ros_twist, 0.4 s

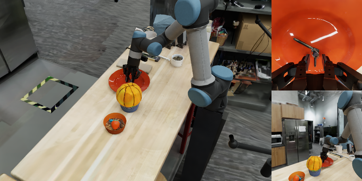R 508 48 32, 6 37 -93, -97 23 3, 29. Camera -32 1098 1051, 31 -66 -68, -90 -43 0

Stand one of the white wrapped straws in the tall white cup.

twist: {linear: {x: 0.024, y: -0.058, z: 0.160}, angular: {x: -0.25, y: 0.19, z: -0.28}}
gripper: {position: 0.029}
